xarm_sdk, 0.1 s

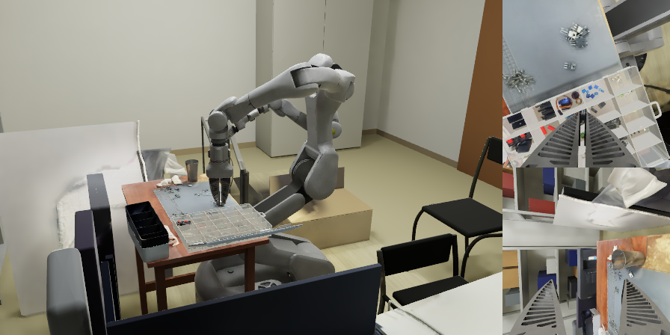R 431 -244 241, 93 1 -38, -38 -3 -93, 119. L 528 223 84, 0 0 -100, -95 32 0, 8. Camera 949 1755 809, -32 -88 -34, -94 34 0
right.set_servo_cartesian([430.8, -243.6, 241.3, -112.1, -1.2, -88.8])
right.set_gripper_position(844)
left.set_servo_cartesian([527.6, 222.6, 84.4, 179.7, 0.2, -108.8])
left.set_gripper_position(55)

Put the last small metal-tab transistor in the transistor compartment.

left.set_servo_cartesian([510.8, 268.9, 86.9, 179.8, 0.1, -92.7])
left.set_gripper_position(4)
